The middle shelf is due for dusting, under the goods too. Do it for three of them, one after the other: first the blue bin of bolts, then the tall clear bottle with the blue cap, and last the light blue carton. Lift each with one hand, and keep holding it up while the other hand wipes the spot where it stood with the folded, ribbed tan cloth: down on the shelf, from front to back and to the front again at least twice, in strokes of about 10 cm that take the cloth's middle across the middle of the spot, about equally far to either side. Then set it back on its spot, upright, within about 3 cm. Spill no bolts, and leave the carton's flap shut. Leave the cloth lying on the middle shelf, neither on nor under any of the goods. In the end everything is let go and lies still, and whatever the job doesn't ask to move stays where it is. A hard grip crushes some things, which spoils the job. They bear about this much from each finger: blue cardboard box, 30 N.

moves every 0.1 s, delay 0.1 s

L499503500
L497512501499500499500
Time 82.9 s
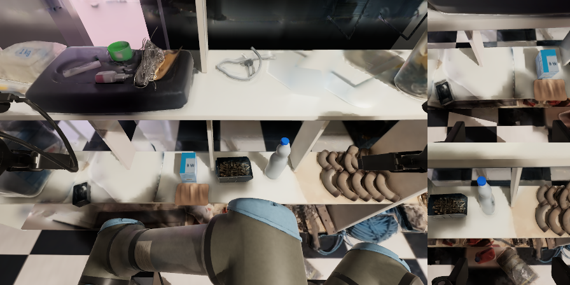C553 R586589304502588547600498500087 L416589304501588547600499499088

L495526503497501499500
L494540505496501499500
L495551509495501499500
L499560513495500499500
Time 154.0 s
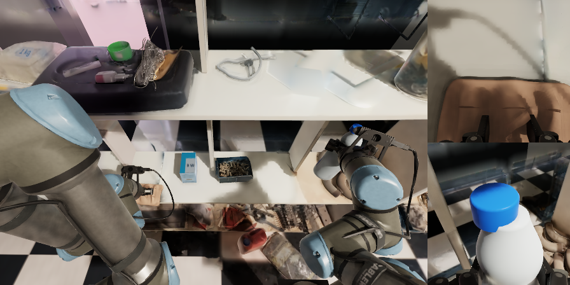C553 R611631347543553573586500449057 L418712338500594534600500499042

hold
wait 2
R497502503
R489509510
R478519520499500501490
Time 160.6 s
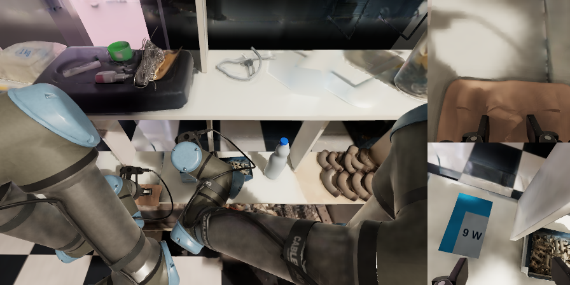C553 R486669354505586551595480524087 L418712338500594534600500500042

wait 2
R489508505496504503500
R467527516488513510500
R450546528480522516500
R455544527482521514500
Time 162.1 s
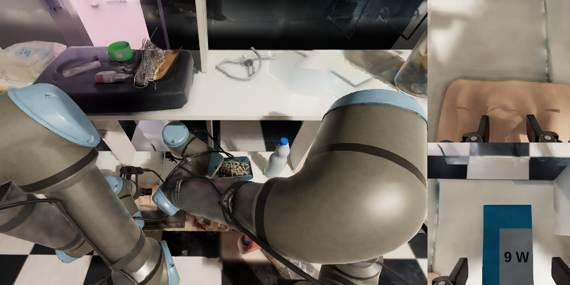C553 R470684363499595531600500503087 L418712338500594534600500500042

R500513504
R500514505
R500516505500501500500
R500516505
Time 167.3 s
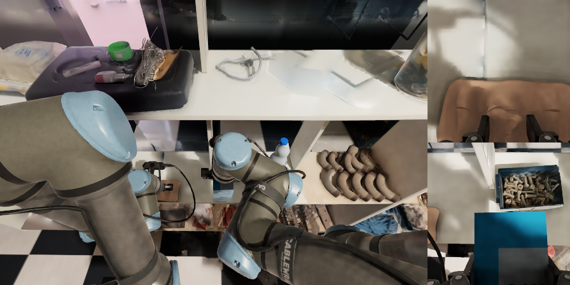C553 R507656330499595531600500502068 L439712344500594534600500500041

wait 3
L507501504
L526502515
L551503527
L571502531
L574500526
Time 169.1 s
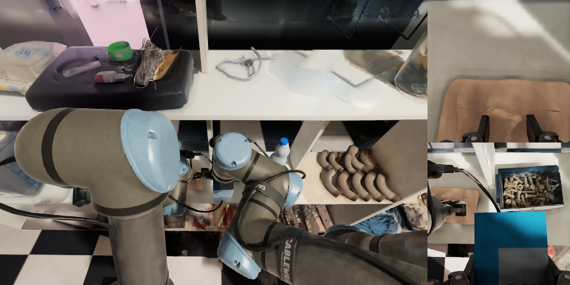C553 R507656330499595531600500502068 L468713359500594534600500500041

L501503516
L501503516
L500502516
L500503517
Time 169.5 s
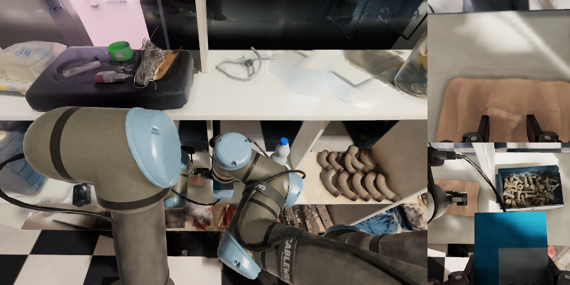C553 R507656330499595531600500502068 L468714365500594534600500500041

L500502517
L500502516
L500502515
L500502515
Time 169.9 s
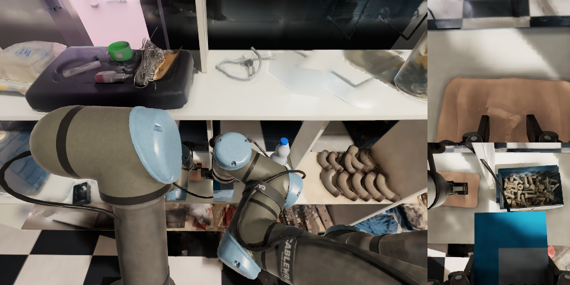C553 R507656330499595531600500502068 L468714371500594534600500500041

L501501515
L500501515
L500501515
L500501516
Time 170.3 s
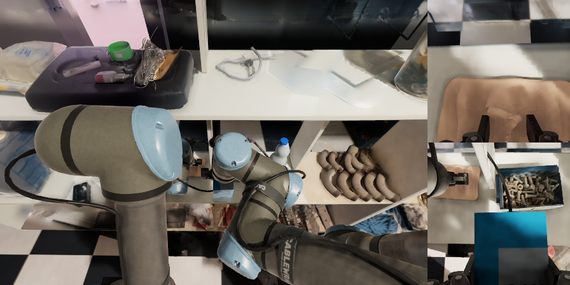C553 R507656330499595531600500502068 L468714377500594534600500500041

L501501516
L501501515
L500502503
L500502491
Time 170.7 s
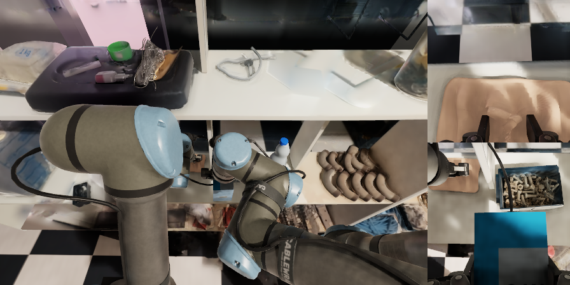C553 R507656330499595531600500502068 L469714382500594534600500500041

L500501483
L500501482
L500501482
L500501483
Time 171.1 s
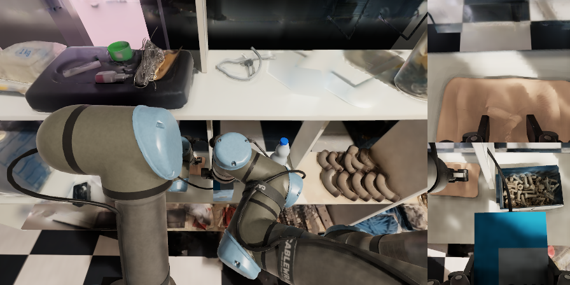C553 R507656330499595531600500502068 L468714377500594534600500500041

L501501483
L501501483
L501501482
L500501482
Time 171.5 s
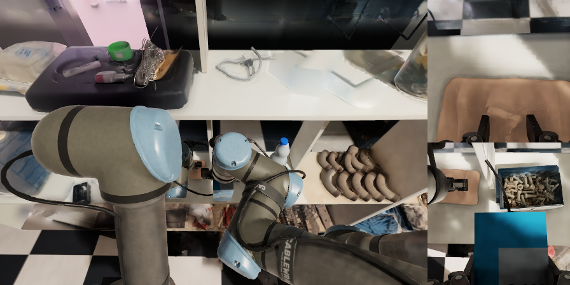C553 R507656330499595531600500502068 L468714371500594534600500500041

L500501482
L500501483
L501501482
L501501482
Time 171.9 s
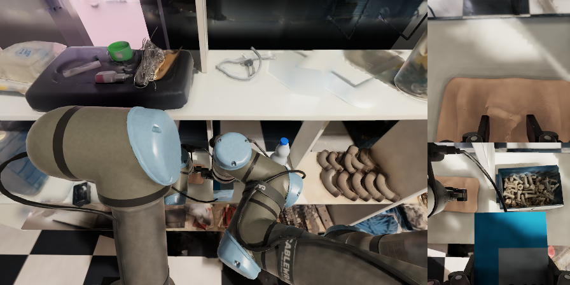C553 R507656330499595531600500502068 L468714365500594534600500500041

L500501482
L500500482
L500500482
L500500483
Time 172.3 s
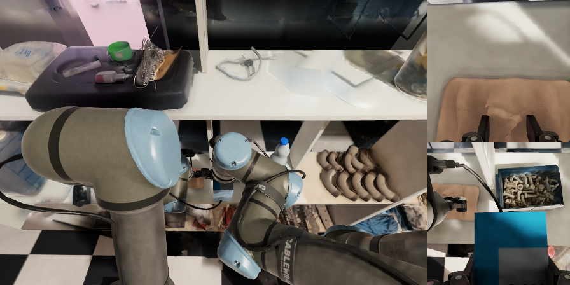C553 R507656330499595531600500502068 L468714358500594534600500500041

L500501496
L501501508
L501501516
L501500516
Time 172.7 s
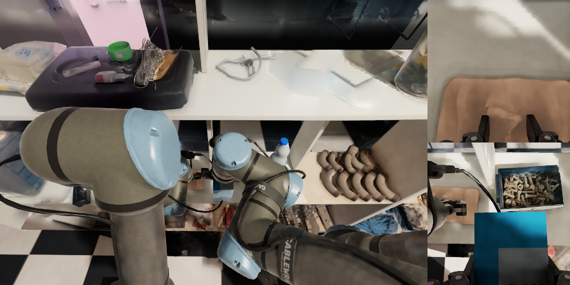C553 R507656330499595531600500502068 L468714359500594534600500500041

L500500516
L500501516
L500502516
L500502516
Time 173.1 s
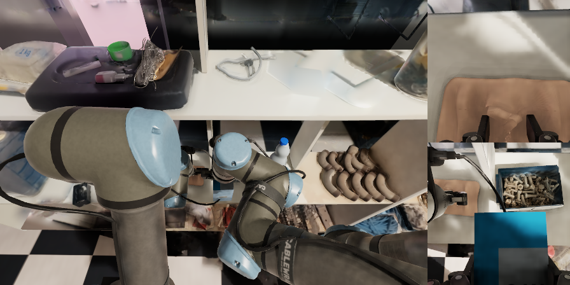C553 R507656330499595531600500502068 L468714365500594534600500500041

L500502516
L500502516
L500502516
L500501515
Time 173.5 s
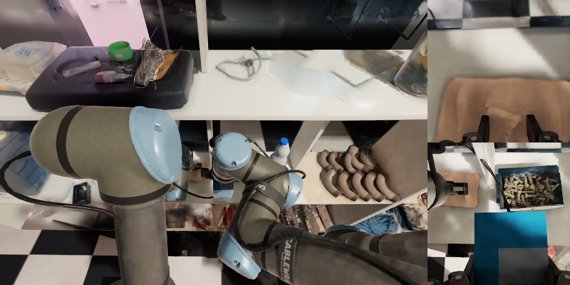C553 R507656330499595531600500502068 L468714371500594534600500500041

L500501514
L501501515
L500501516
L500501516
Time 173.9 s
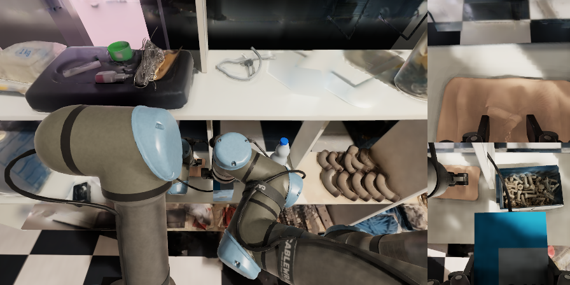C553 R507656330499595531600500502068 L468714376500594534600500500041

L500501516
L501501516
L501501503
L500501491
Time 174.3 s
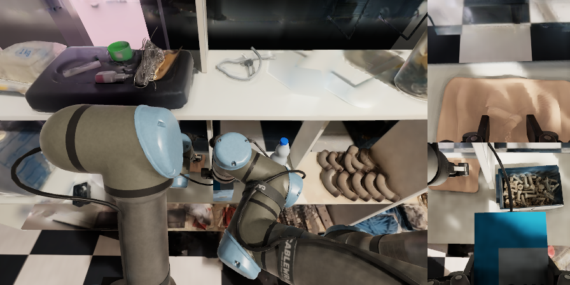C553 R507656330499595531600500502068 L469714382500594534600500500041

L500501483
L500501483
L500501482
L500501482
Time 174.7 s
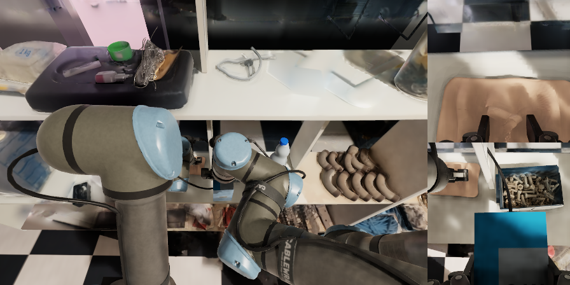C553 R507656330499595531600500502068 L468714377500594534600500500041

L501501483
L501501483
L501501482
L500501482
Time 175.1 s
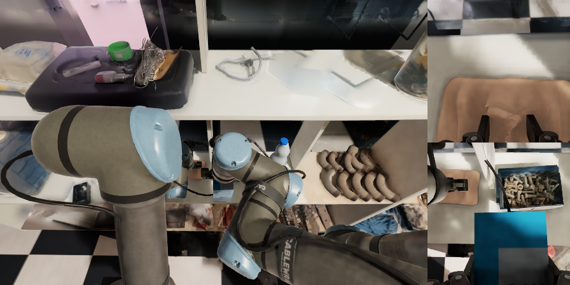C553 R507656330499595531600500502068 L468714370500594534600500500041

L500501482
L500501483
L501501484
L501501485
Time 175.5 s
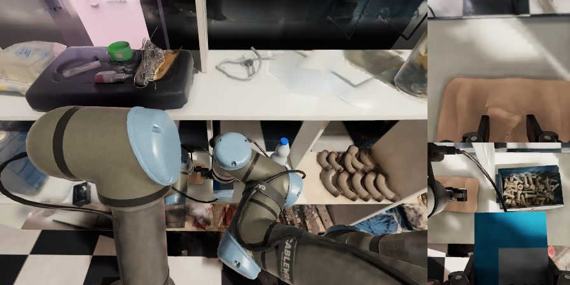C553 R507656330499595531600500502068 L468714365500594534600500500041

L501501486
L500501488
L500500489
L500500490
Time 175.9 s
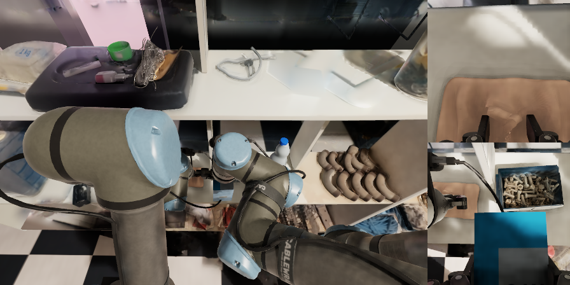C553 R507656330499595531600500502068 L468714361500594534600500500041

L500500491
L500500492
L501500493
L501501493
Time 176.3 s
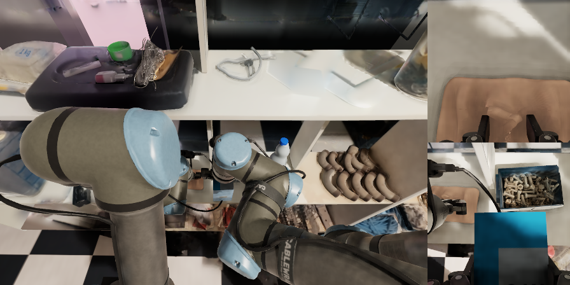C553 R507656330499595531600500502068 L468714358500594534600500500041

L501501495
L500500495
L500500496
L500496491
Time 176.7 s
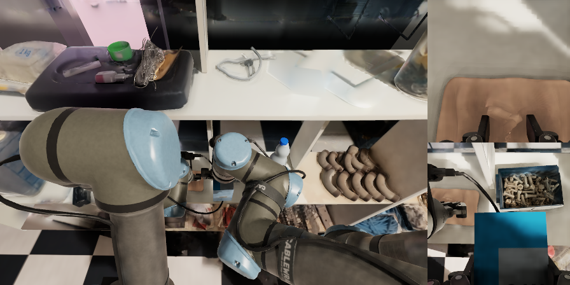C553 R507656330499595531600500502068 L468714356500594534600500500041

L500492488
L500493490
L500498497
hold
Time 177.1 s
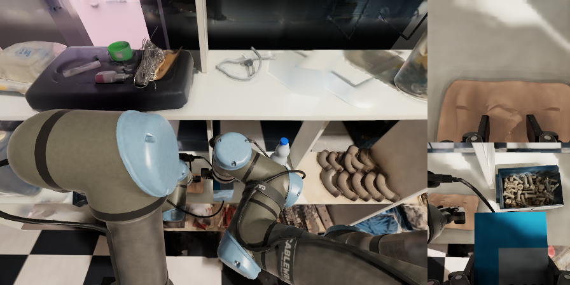C553 R507656330499595531600500502068 L468712353500594534600500500041

L501502501
L500500500
hold
hold
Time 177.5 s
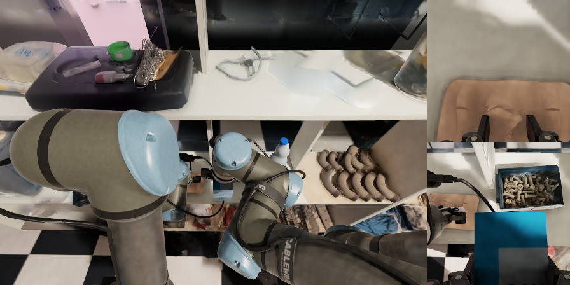C553 R507656330499595531600500502068 L468713353500594534600500500041

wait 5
L493500501
L473501503
L447501504499500500490
L425502502
L414501497
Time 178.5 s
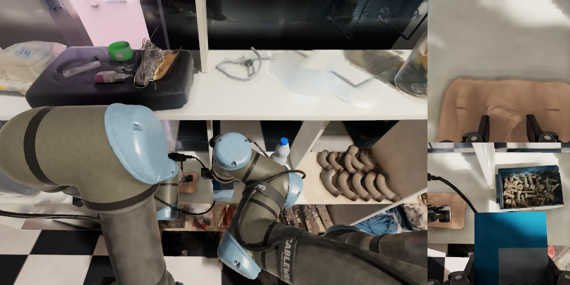C553 R507656330499595531600500502068 L452713354500594533600500500041

L412500491
L420499487
L437499486
L459499490
